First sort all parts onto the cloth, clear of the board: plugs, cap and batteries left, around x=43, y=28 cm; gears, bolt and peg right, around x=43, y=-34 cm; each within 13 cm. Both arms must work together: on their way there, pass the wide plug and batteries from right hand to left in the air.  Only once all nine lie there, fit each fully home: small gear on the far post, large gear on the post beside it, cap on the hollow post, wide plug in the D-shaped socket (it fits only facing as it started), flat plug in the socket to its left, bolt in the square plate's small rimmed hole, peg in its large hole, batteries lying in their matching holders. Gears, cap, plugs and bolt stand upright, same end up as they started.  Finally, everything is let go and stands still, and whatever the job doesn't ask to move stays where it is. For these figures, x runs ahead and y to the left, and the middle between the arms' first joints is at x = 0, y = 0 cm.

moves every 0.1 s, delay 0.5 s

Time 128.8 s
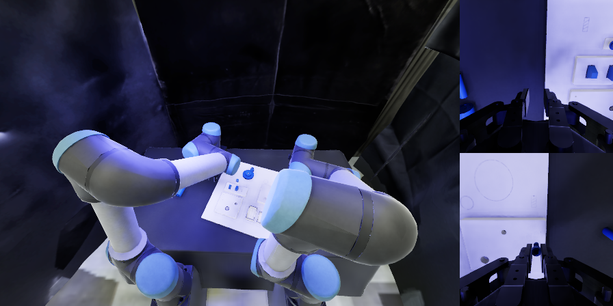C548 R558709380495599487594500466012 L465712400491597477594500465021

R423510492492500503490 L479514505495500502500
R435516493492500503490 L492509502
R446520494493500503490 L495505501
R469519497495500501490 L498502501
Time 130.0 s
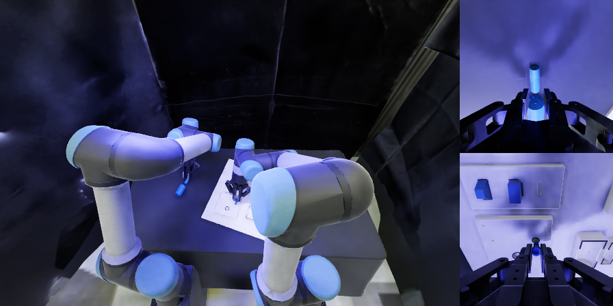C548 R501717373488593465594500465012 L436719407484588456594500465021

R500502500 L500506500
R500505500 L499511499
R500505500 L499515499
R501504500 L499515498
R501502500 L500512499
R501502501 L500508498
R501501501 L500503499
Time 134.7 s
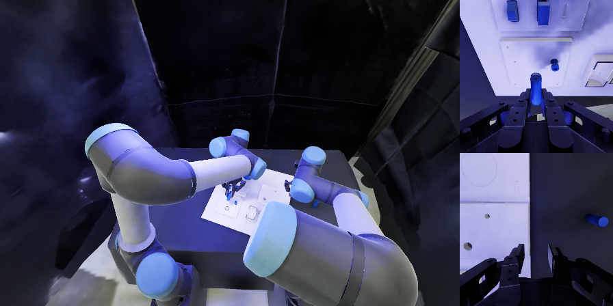C548 R576708370500600500594500466032 L499708369482584449594500466013

R507506500 L527516485499500500490
R503503500 L516514492
L506507498
L504502499
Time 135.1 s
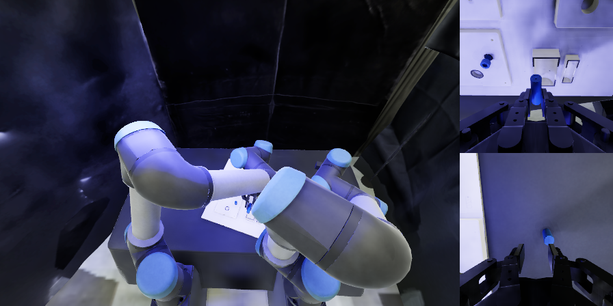C548 R596710369500600500594500466032 L521713356481583448594500466013

L502499500
L502499500
L502499500
hold
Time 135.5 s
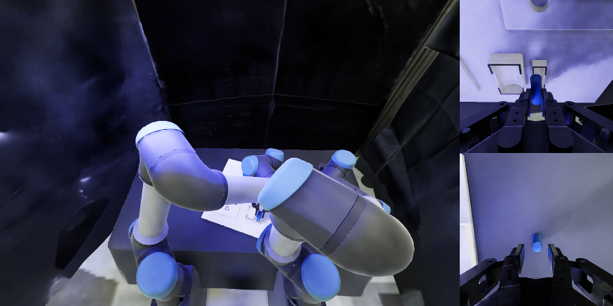C548 R597712369500600500594500466032 L528718352480582447594500466013

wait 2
R500507500 L501502500
R500515500 L500505501
R500520500 L500506501
R500520500 L500506502
R500513500 L499505502503501499490
R500508500 L499504502505501498490
L499503500507500497490
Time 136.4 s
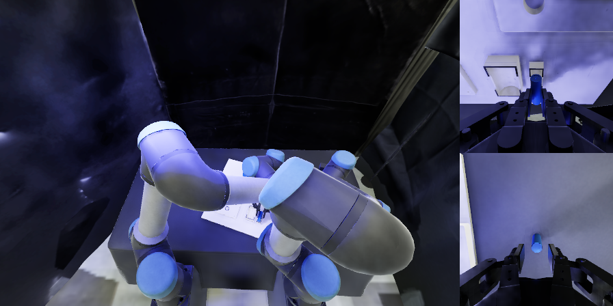C548 R597714369500600500594500466032 L529719352481583447594500466013

L499502500506500498490
L499501499505500498490
L499500499503500499490
hold
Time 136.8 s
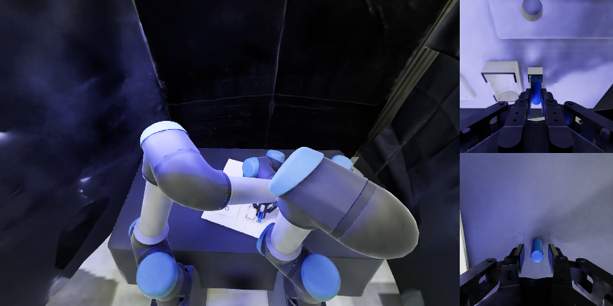C548 R597719369500600500594500466032 L529721352481584450594500465013

hold
hold
hold
hold
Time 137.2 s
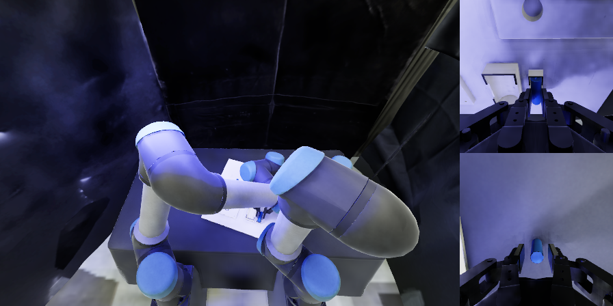C548 R597720369500600500594500466032 L529722352483588455594500465013

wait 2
R500499500500501500468 L500500500500501500514
R500497500500501500468 L500500500500501500508
R500497500500501500469 L498494501500501500508
R500497500500500500484 L497488502
R499493501500500500485 L482480508
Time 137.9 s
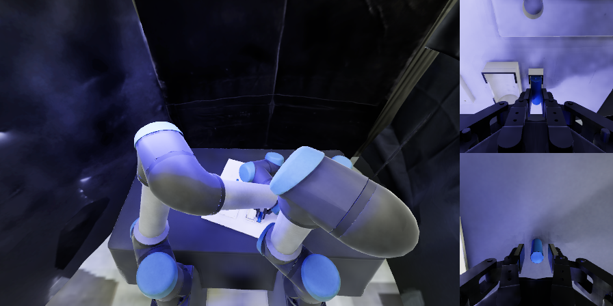C548 R597720369500600500594500466032 L529721352483588455594500465013

R497487501500500500485 L468477515
R485479501499500500485 L448478524500500500524
R473474501 L437482528500500500524
R453473501497500501490 L428487531500499500523
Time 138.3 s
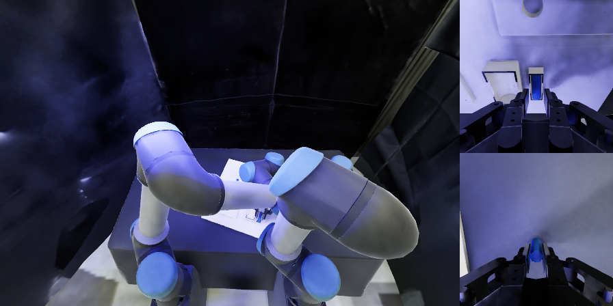C548 R597719369500600500594500465015 L528720352483588455593500464021

R442474501497500501490 L427489531500499500510
R432479501496500502490 L427493531
R430482501496500501490 L426494531
R428486500496500501490 L426497531
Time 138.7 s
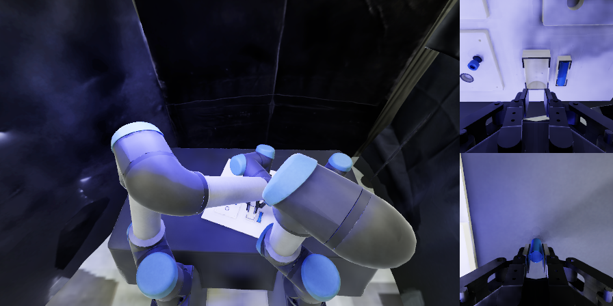C548 R592714369499600499594500465015 L512712359483588455593500464035

R428488500496500501490 L426498530
R428491500497500501490 L426501530
R427493501497500502490 L426502531
R426496501497500501490 L426505531
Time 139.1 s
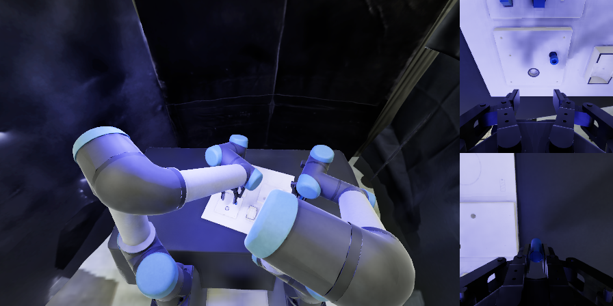C548 R569706368497600494594501465015 L486709370483588455594500465045

R426498500496500502490 L427507531
R426502500496500501490 L437510526
R427504500496500502490 L447512523
R428509500496500501490 L466514515
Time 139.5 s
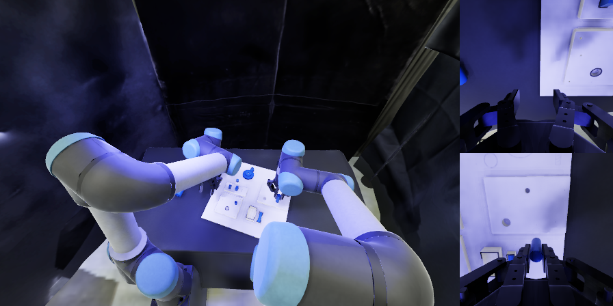C548 R542703368496599489594500465015 L459709380483588455594500465045

R429513500496500502490 L478514510
R442520500496500501490 L492509504
R455523501497500502490 L496504502
R476521501 L498502501
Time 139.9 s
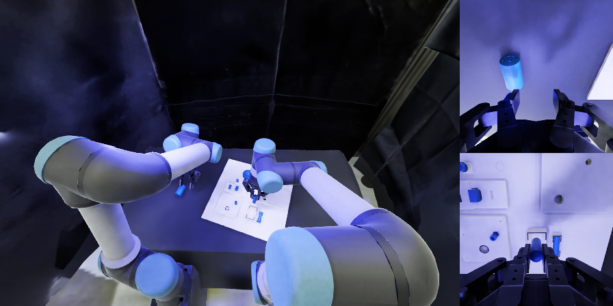C548 R515704367494599484594500465015 L436712389483588455594500465045

R486516501 L498502501
R496508501 L499501500
R498503500
hold
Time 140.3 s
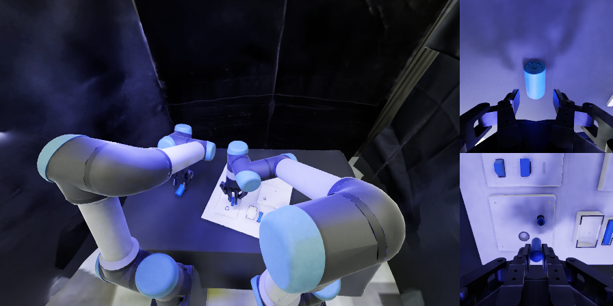C548 R494710367492597479594500465015 L431715392483588455594500465045

hold
R499502499 L499507498
R498505498 L497514495500498500500
R499505499 L497520494
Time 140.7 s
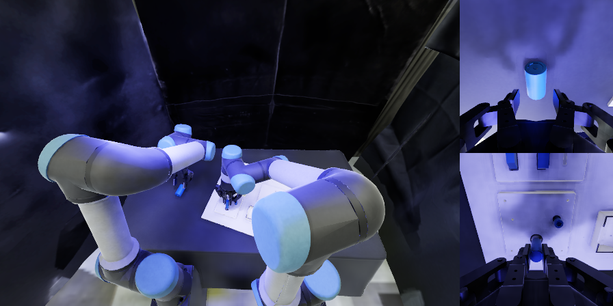C548 R491714367491597479594501465015 L430715392483588455594500465045

R499504499 L498522495
R500502501 L500516497
R500501502 L500510498
R501500502501500499490 L500503499
L500502498
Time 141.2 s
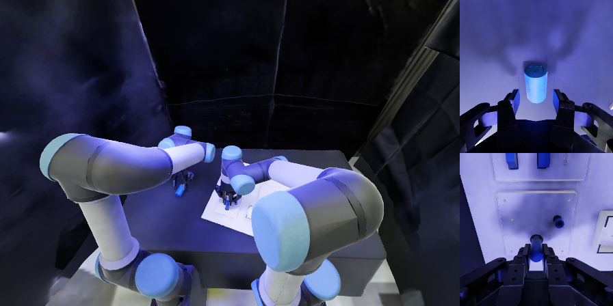C548 R490716367491597479594501465015 L430719391484588455594500466045

R500500500505500497490 L500501498
R499500499508500496490 L500501498
R499500498511500496490
R499499498511500496490
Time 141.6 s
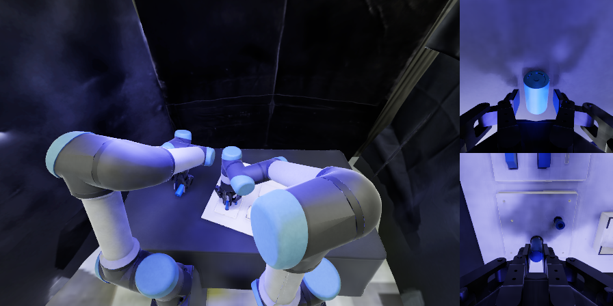C548 R491716367491597479594501465015 L430723391484588455594500466045

R499499498510500496490
R499500498509500496490
R499500499507500498490
R499500500505500498490
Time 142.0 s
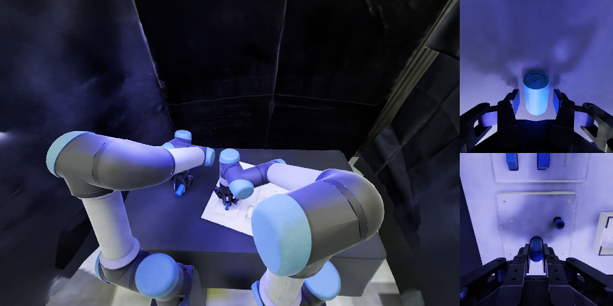C548 R490717366495599487594500465015 L430723390484588455594500466045

hold
hold
hold
hold
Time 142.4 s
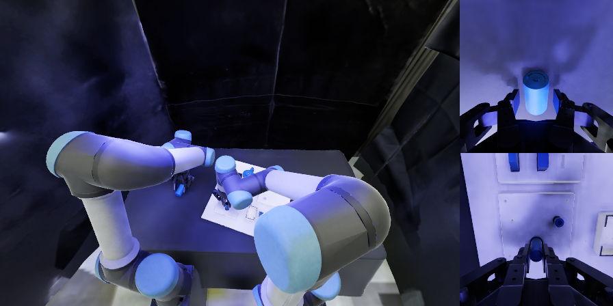C548 R490717365499600498594500465015 L430723390484588455594500467045

R500501501 L500499500500500500460
R500503501 L500498500500500500460
R500503501501500500514 L500497500500500500460
R500502500501500500512 L500497501500500500470
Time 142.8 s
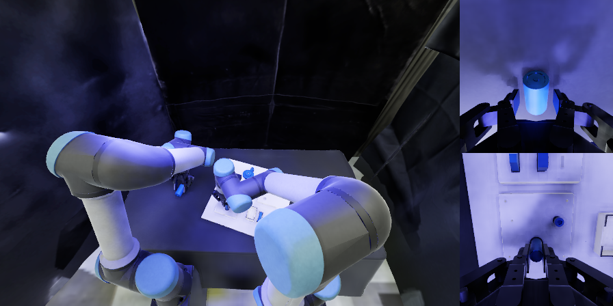C548 R490717365500600500594500465015 L430723390484588455594500467045

R500495500500500500512 L502492500500500500469
R500489500500500500505 L504487500500500500469
R507480500 L517479495
R514476500 L528475492
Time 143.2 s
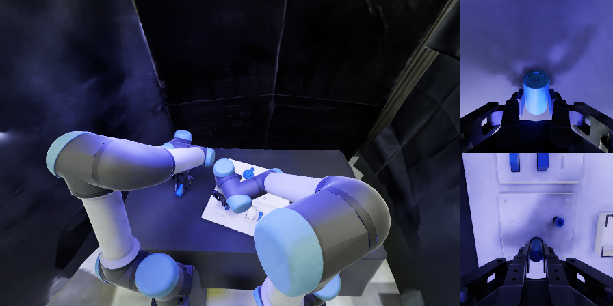C548 R490718365500600500594500465015 L429723390484588455594500467031

R534473500 L547473485
R549474499 L557475480499501500490
R564476499500500500540 L566479476
R568479498500500500540 L567482475
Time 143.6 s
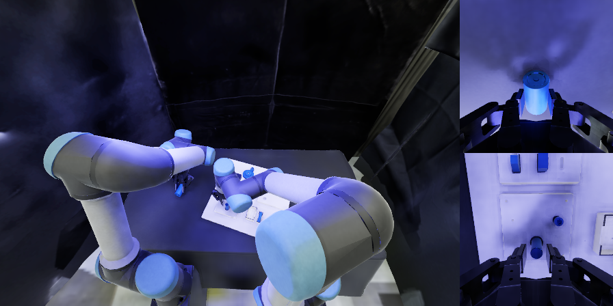C548 R490714365500600500594500465027 L431720389484587454594500467031

R571482498500500500540 L569485475499500501490
R571484497500500500540 L569488474
R571486497499500500533 L569491474
R572487497499500500521 L569493474
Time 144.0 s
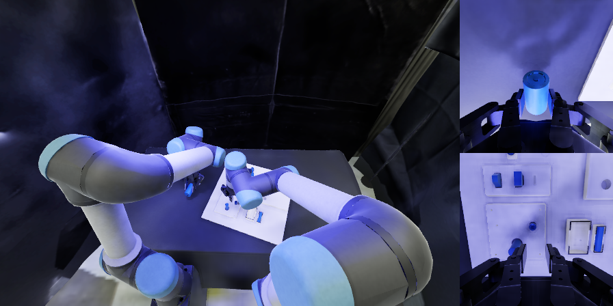C548 R506705365500600501594500465028 L450711382484587453594500466031

R572488497499500500509 L570495475499501500490
R572489497 L571498475
R572490497 L570504475
R572491497 L568508475499500500490
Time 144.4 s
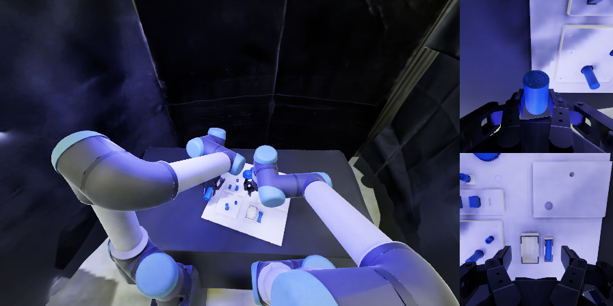C548 R532698365500600501594500465077 L476707373483586452594500466031

R571492498 L556515480
R570493498 L546519485
R560496499 L526519492
R552498499 L515516496
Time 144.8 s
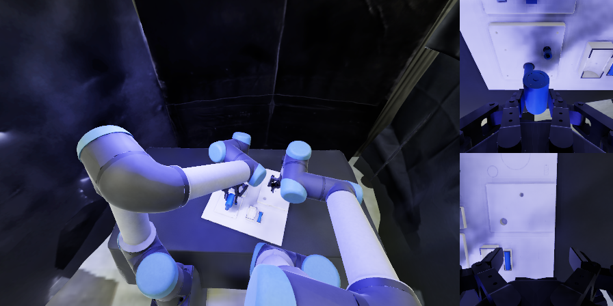C548 R559694365501600501594500465085 L501706364482586451594500465031

R534502500 L505509500
R522503500 L503504500
R508503500
R504501500
